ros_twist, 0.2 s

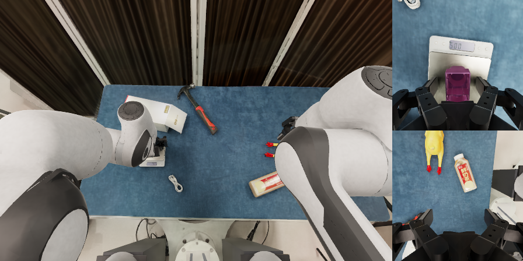R 335 -246 308, 1 2 -100, -100 1 -1, 85. L 446 171 29, 1 0 -100, -12 99 0, 64. Camera 164 3 856, 40 -1 -92, 0 -100 1

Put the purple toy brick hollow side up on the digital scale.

right_twist: {linear: {x: 0.000, y: 0.000, z: 0.000}, angular: {x: 0.00, y: 0.00, z: 0.00}}
right_gripper: {position: 0.085}
left_twist: {linear: {x: 0.002, y: -0.001, z: 0.024}, angular: {x: 0.00, y: -0.01, z: -0.01}}
left_gripper: {position: 0.085}
